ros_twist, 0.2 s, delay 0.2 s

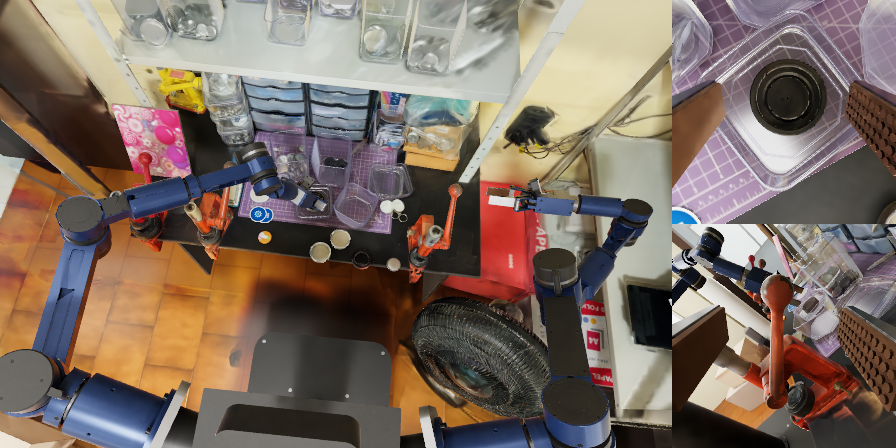R 549 -389 231, 9 98 -16, 68 -18 -71, 64. L 580 67 61, 38 -22 -90, -50 -87 0, 68. Camera 37 -39 1217, 37 2 -93, 10 -100 2

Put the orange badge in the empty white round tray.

right_twist: {linear: {x: 0.000, y: 0.000, z: 0.000}, angular: {x: 0.00, y: 0.00, z: 0.00}}
right_gripper: {position: 0.065}
left_twist: {linear: {x: -0.176, y: 0.193, z: -0.018}, angular: {x: 0.14, y: 0.26, z: -0.01}}
left_gripper: {position: 0.063}
